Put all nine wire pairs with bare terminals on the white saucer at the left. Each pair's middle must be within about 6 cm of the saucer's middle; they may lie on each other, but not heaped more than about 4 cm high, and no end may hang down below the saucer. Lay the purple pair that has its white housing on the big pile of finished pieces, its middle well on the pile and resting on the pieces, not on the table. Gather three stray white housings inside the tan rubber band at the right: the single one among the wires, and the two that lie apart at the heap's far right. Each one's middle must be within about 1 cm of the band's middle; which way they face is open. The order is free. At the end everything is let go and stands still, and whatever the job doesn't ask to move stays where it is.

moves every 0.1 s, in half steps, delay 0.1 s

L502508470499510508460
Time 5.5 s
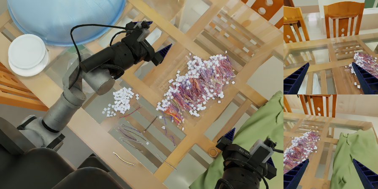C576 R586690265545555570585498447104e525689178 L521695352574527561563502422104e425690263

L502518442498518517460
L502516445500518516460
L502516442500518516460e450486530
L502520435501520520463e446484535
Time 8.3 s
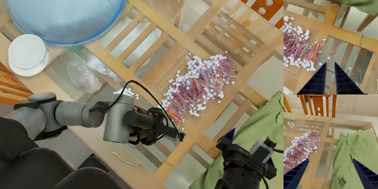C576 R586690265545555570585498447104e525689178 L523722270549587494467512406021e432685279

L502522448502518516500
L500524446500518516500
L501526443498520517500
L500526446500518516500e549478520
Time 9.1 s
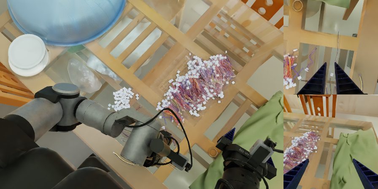C576 R586690265545555570585498447104e525689178 L523731252529594485446504416021e448679285

L501516482499506506500e525478521
L501512492501506504500
L500510490
L503510488501504502500
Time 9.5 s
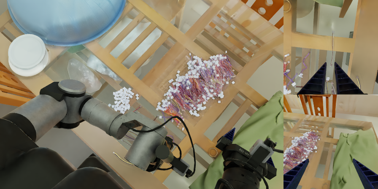C576 R586690265545555570585498447104e525689178 L523734248525595484443501418021e452677286

L503510488501504504500e520482512
L501508489e524478517
L502506499501504502500
L499506498
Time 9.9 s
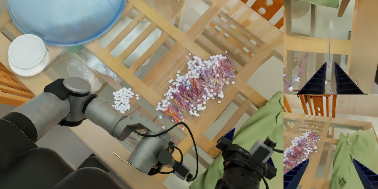C576 R586690265545555570585498447104e525689178 L524735245523596483441500419021e455675287

hold
hold
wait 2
L504504499
L509508498
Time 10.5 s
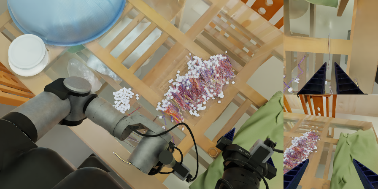C576 R586690265545555570585498447104e525689178 L524736245522596483440499420021e455674288

L509506498
L509508498
L510510497e513488507
L506508498e513486510
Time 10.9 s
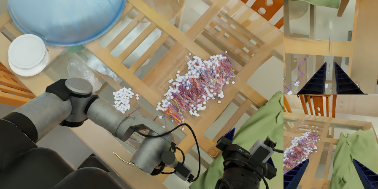C576 R586690265545555570585498447104e525689178 L525738245522596482440499420021e456674287

L504510502
L503514500
L504510499
L502508499
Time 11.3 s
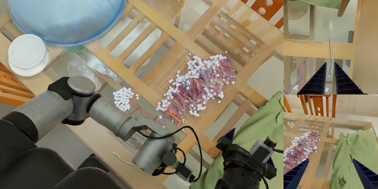C576 R586690265545555570585498447104e525689178 L526740245522596483440499420021e458673288

L499508498
L499508498e505490509
L499508498e506490511
L499508506
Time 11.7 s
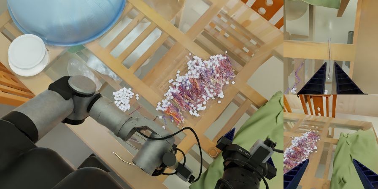C576 R586690265545555570585498447104e525689178 L527741244522596482440499420021e458672288

L498508501
L498508501
L498510501
L499510498
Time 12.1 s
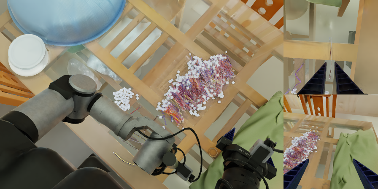C576 R586690265545555570585498447104e525689178 L527743245522596483440500420021e458672289

L499510498e505494506
L499508498e505492506
L498508504
L498508501
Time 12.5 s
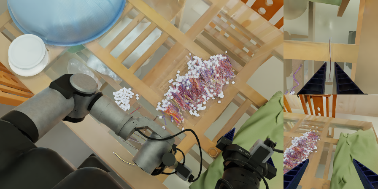C576 R586690265545555570585498447104e525689178 L527744244522596483440499420021e459671289

L498508501
L500500500
L500500500
hold
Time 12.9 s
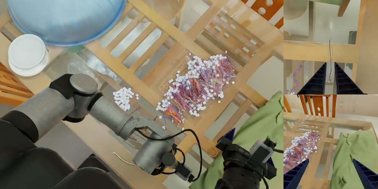C576 R586690265545555570585498447104e525689178 L527745244523596483440500420021e459671289

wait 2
L498502501
L498504501
L500504500500500500480
L498504501500500500480
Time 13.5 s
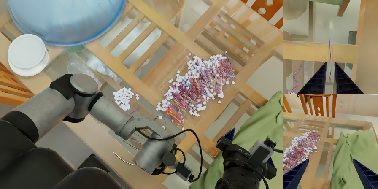C576 R586690265545555570585498447104e525689178 L527745244523596483440500420015e459671289

L496504498500500500492
L497500500
hold
hold
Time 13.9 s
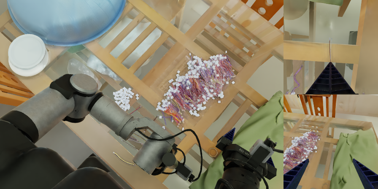C576 R586690265545555570585498447104e525689178 L527745245523596483440500420001e459671289

L497466500
L497430500
L507444499
L507480499
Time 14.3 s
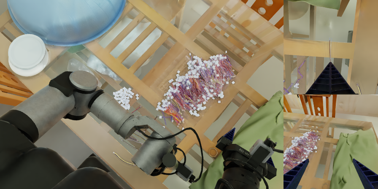C576 R586690265545555570585498447104e525689178 L526737244522596483440499420001e459669291

hold
hold
R490506500494494499460 L479488519500496500500
R481514502490490500460 L457478536500490500500
